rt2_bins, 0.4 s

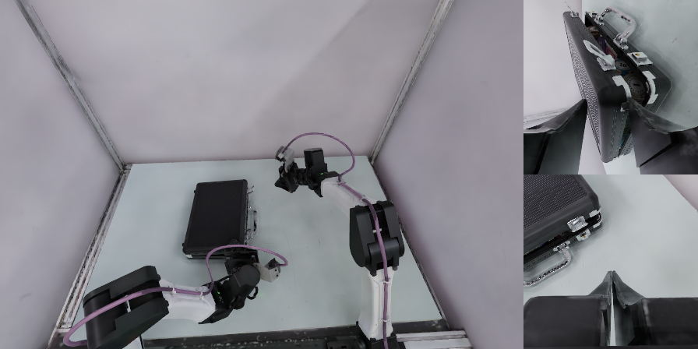R 526 -105 124, 48 73 -48, 83 -55 -1, 0. L 295 45 81, 92 -18 -34, -37 -15 -92, 47. Camera -79 -14 869, 66 -3 -75, -5 -100 0

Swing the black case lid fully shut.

0 128 128 128 128 128 128 255 111 130 129 129 128 128 117
